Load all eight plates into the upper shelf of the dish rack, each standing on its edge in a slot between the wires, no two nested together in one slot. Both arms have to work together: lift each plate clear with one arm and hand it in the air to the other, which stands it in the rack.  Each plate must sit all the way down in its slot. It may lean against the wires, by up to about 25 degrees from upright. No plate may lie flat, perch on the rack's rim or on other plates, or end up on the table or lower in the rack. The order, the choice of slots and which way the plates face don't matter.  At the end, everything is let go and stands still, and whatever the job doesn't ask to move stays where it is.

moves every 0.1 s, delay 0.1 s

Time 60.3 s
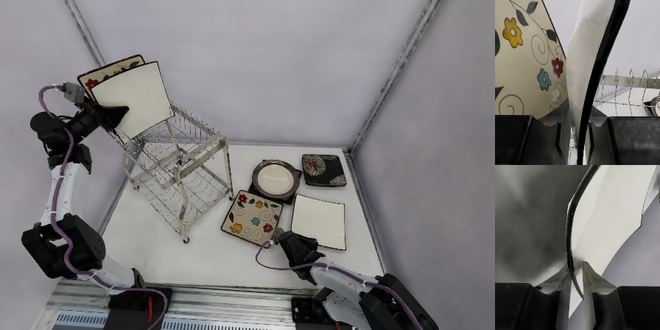C551 R568715328538560570525420554012 L406606399556484582583507445012

L500505501
L500505501
L500505501
L500504501
L500504501
L500504501
R500496497501500499490 L500504501498501499514
R499491495503500498490 L500504501499501499513
R497481492507500496490 L499504501499501499512
R495473489511500496490 L499499501
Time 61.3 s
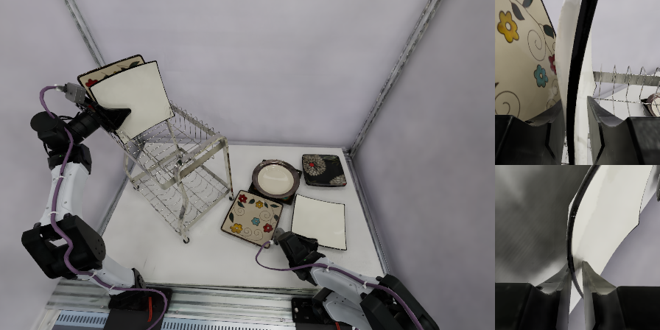C551 R568712327540556572522417552009 L407607399557486581582504443024

R494465490514500495490 L495499495
R496460491516501495491 L490500489
R496448495519501495493 L482501475
R497438498522501495494 L479498463504500501500
R492429509519496502495 L480491453506501503500
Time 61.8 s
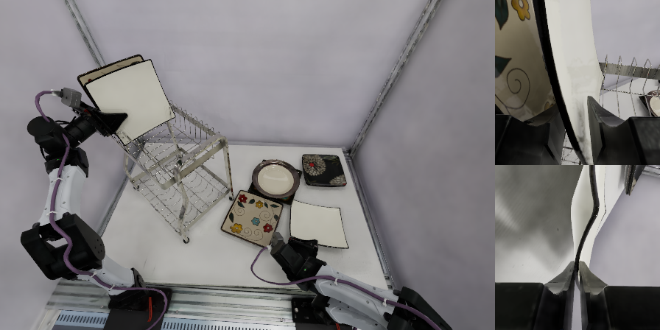C551 R565703323539546580513411544005 L401613395556489582583498444025

R489421520517492508495 L479486448508501504500
R486411528518486511495 L491484445505501501500
R481405533520480513493 L506485442501502497500
R478398533524475512492 L539476453497504489500
R475390534529472513491 L566464465496506483500
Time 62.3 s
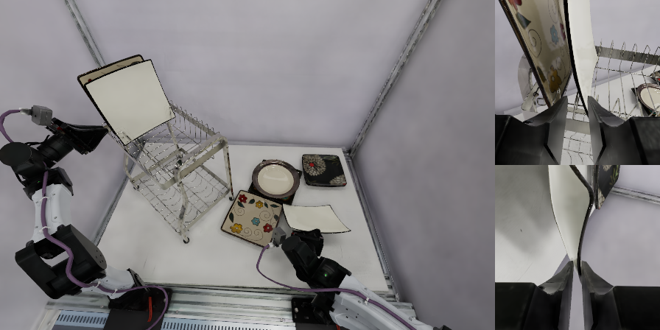C551 R563684328522543588510410542010 L394612377554487583583493445025

R472377532535471514491 L581459487495507478525
R469364531541470516490 L582464506492506471525
R466354527545468517490 L571472520488502467519
R466351522546467516490 L564474526485498466500
R467354518545467515490 L564471518484496469500
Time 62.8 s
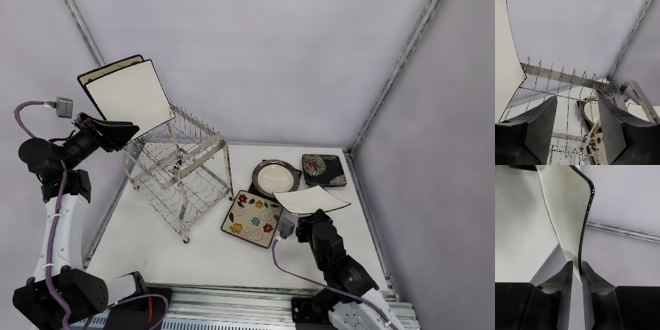C551 R561661336496530595508405530010 L431600372564480574566466434049

R466355514544466514490 L566468508485495471500
R465356511544465512490 L565470497484494473500
R465356507544463509490 L564472490483493474500
R468360499544464506490 L562475481482493477500
R469363491545465503490 L560476476482492479500
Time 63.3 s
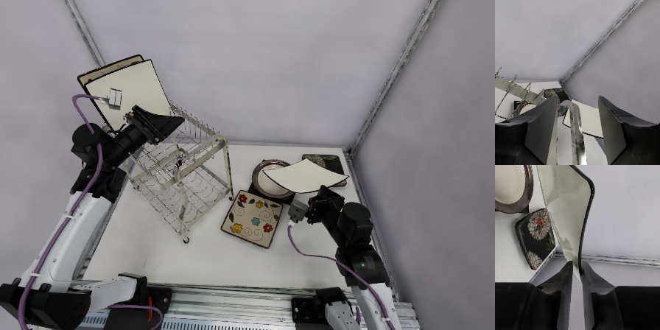C551 R559639346471516594518404522010 L469595366564484575546430446049

R470371484544468500490 L557481472482491482500
R470381479543471497490 L556486470482491484500
R472395477539476495490 L555492473483490486500
R474407476536480495490 L557499477483490489500
R477417477534484495490 L560506480484489492500
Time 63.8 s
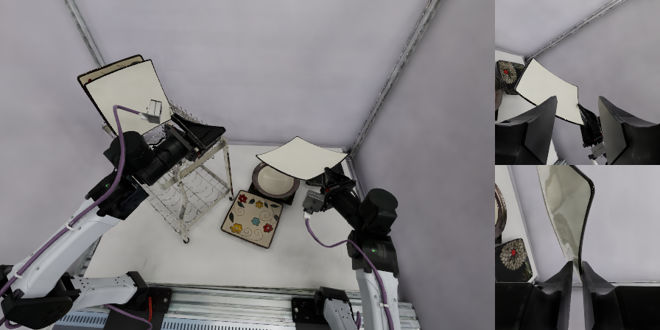C551 R557626347455503589519403513010 L495594350565493576535415462049

R481422478532487495490 L561508480487489493500
R483425479531490495490 L553505479490490494500
R486426480531491495490 L545502478493490494500
R487426480531492495490 L530495482496490494500
R487426480531492495490 L521490484498491493500
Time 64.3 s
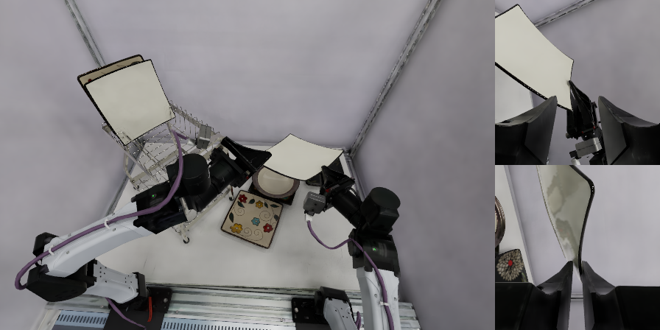C551 R555623347450501587519402512010 L521604336562506578537410477049

R487429481530493495490 L510487490500492493500
R489437483528494495490 L506486494500493494500
R493451487523496496490 L502484498501495494500
R498465493518499497490 L500483499502496494500
R500476498513501498490 L499485500502497495500
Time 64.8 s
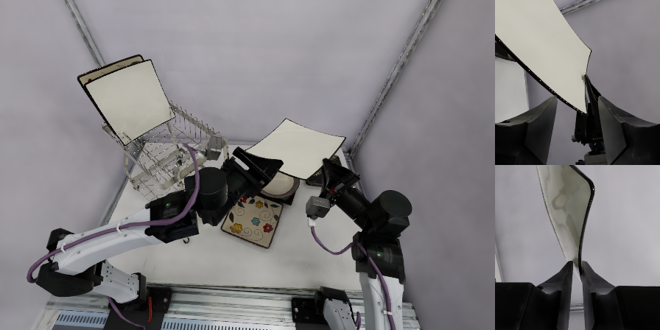C551 R550610342442487581515401495010 L523604334559506581537409480049

R503483502510503499490 L500485499502498496500
R505487503507503500490 L500485499502498496500
R506491504506504500490 L501486499502498495500
R506495504503503500490 L501487499502499496500
R504499504501503500490 L501491499502499497500
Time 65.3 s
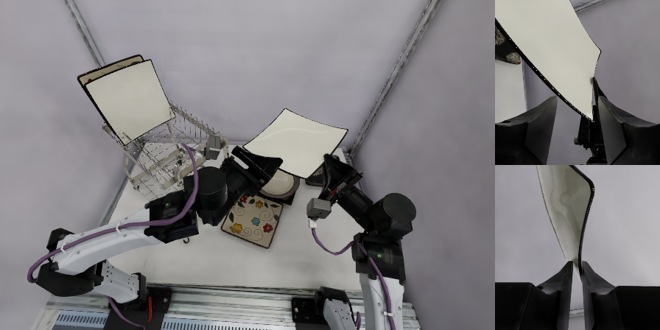C551 R550605341443481580514402487010 L523602334558505582536409480049

R504503505 L501492500
R503505504 L500494500
R502505503 L501496500
R501504501
R499504500
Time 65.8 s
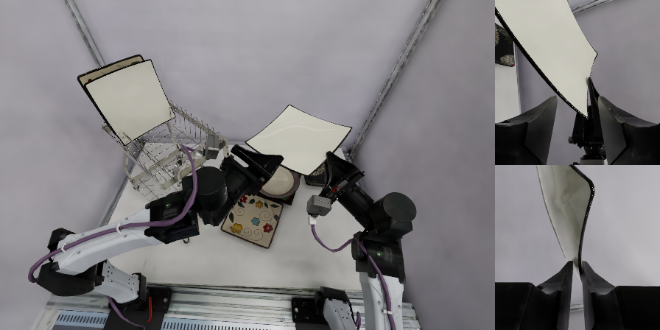C551 R552605343445481581514402486010 L523600334557502582533408480049

R499504500
R499504500
R500504500
R500504500
R499503500
R498502499
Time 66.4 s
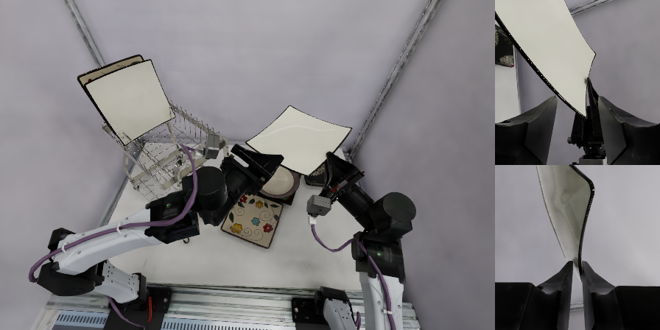C551 R552606343445482582514402488010 L523600334557502582533408479049

R498501499
hold
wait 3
L499504500497501497500
L499508501494501494500
L498514502490501488500
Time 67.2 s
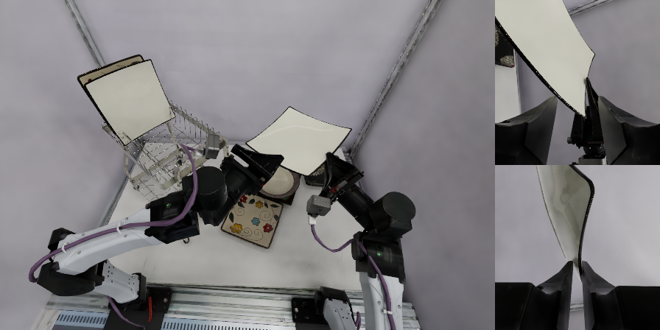C551 R552606343445482582514402488010 L523600334557502582533408480049

L497521502485501484500
L495525502482502480500
L490518503481501476500
L485510504482500474500
L485505504483500474500
